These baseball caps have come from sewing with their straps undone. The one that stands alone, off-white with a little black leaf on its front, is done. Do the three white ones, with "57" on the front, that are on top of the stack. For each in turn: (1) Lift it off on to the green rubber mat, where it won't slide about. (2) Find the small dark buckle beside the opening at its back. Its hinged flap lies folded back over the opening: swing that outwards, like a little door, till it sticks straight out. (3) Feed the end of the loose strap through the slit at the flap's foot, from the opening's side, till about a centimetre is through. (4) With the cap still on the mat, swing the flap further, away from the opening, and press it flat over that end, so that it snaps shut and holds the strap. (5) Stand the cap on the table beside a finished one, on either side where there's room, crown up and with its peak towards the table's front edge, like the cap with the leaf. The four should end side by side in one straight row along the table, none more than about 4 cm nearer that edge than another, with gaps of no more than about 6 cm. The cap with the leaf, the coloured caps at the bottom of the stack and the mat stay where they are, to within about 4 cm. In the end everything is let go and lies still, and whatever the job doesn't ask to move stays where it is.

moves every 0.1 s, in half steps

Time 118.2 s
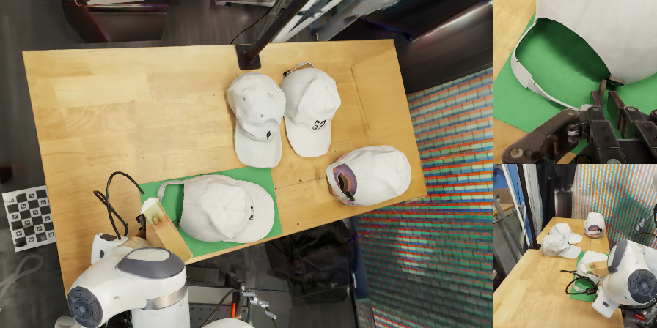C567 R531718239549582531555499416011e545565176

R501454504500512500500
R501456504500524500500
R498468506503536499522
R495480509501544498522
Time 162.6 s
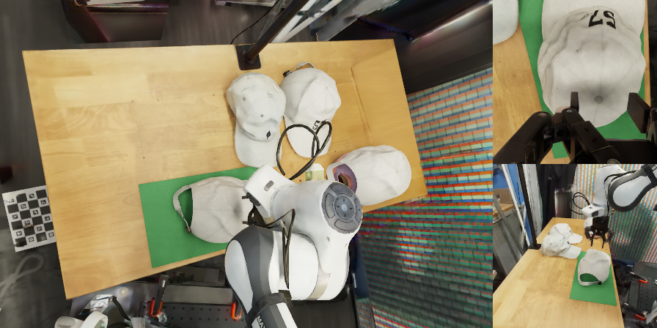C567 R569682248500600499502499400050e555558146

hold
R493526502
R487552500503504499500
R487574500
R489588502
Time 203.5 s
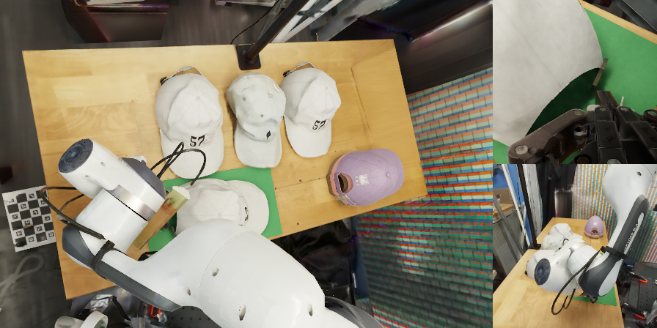C567 R529718238554576463433512426001e549581200

R529496489502490494520
R523496495501492496517
R519496500503494497508
R517498506503494497500
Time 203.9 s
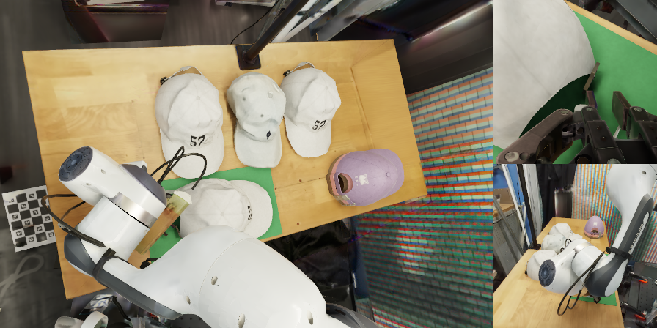C567 R530717236555575464435512425020e548579199

R514500509503494499500
R514500509503494499480
R513500511503494499480
R512500508501496498484
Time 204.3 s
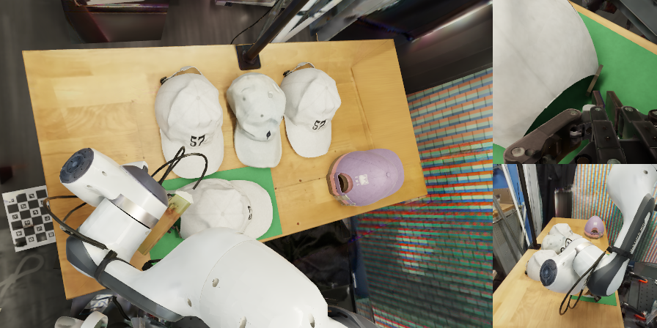C567 R532717237556575466436513424004e549579198

R506500506501498498493
R503502503
hold
hold
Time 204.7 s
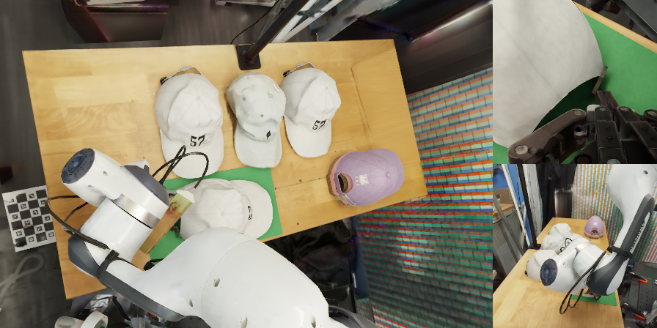C567 R532717237557575466437513424000e549579198

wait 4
R496502499501484504500
R495504496501470511500
R496502492499458510500
R496496486500452506500
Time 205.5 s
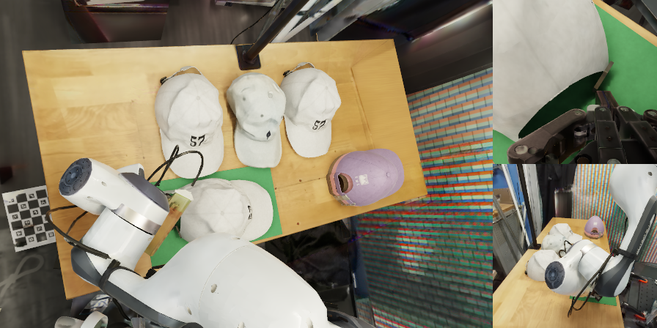C567 R532719238558577474447510416000e548578197

R495492483499448504500
R493490483497446501500
R495490483497446501500
R496490486497446503500
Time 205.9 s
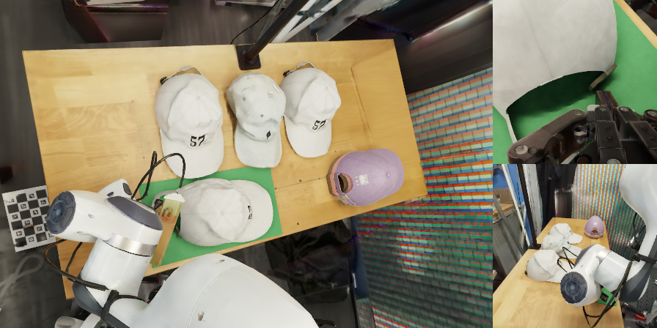C567 R532720236562578487469509405000e547575193

R498490487497446503500
R498488489497446503500
R498488489496448501500
R498488489496448501500
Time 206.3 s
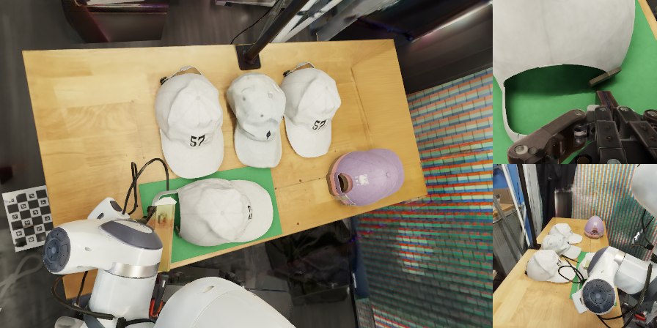C567 R531720235562578502496506400000e545572189

R498488489495446502500
R497488490495446502500
R498488489495446502500
R499488489495448502500
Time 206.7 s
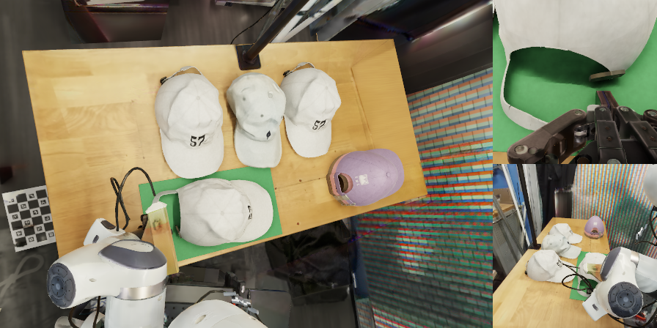C567 R531720234558579517526502404000e545568183

R501488490495448502500
R503488491495448502500
R505488493495448502500
R506488494495448502500
